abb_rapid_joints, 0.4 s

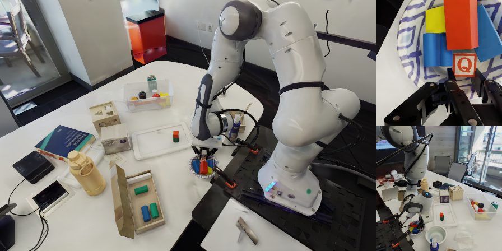R joints -24 46 13 -146 10 182 35, 341 -18 34, -11 21 -97, 86 50 1, 29. Camera 34 516 904, 42 -55 -72, -80 -61 0
MoveAbsJ [-23.9,45.8,12.9,-145.8,9.6,182.1,35.0], vmax, fine, tool0;
g_MoveTo 28.6;

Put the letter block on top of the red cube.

MoveAbsJ [-26.9,33.7,15.6,-152.3,10.2,175.4,35.3], vmax, fine, tool0;
g_MoveTo 0.1;
